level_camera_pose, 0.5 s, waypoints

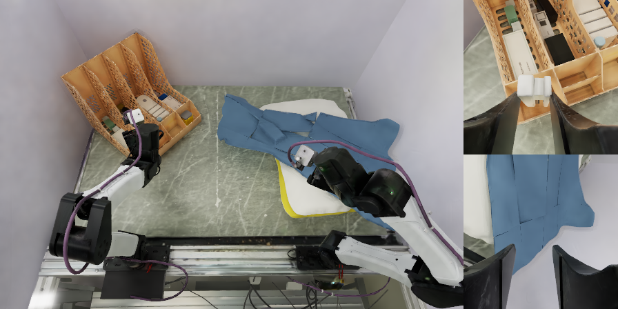R 314 668 361, 5 68 73, 38 -69 62, 45. L -291 818 546, -47 38 79, 87 3 50, 36. Camera 963, 3 85 52, 100 -4 0
R579667340505568573538431562045 L427705386453538579587503550036

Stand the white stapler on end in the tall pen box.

R579667340506568573538431562045 L427711387452536580586501551000
